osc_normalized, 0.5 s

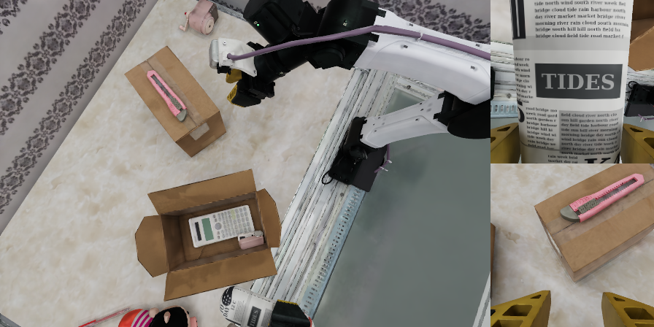R 327 -212 265, 59 37 -72, 52 -85 -1, 34. L 50 142 261, 20 -36 -91, 20 -89 40, 62. Camera 171 6 767, 11 -17 -98, -89 -46 -2

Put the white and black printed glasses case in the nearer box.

[0.000, 0.000, 0.000, 0.000, 0.000, 0.000, 0.25, 0.358, -0.103, 0.101, -0.063, 0.089, 0.259, 0.55]
